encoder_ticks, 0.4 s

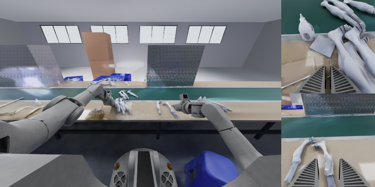R joints -78 -30 -1 -116 53 -58 -31, 417 -297 108, 84 -3 -55, -4 -100 0, 54. L joints 29 25 35 -43 -42 52 0, 541 324 17, 61 -2 -79, -4 -100 0, 11. Base. Camera -242 26 583, 89 0 -46, 0 -100 0
1155,1711,2031,725,2648,1390,1692,54,2379,2337,2444,1554,1570,2639,2049,11,0,0,2048

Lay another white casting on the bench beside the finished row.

1155,1711,2031,725,2648,1390,1692,54,2435,2370,2406,1444,1537,2684,2098,12,0,0,2048
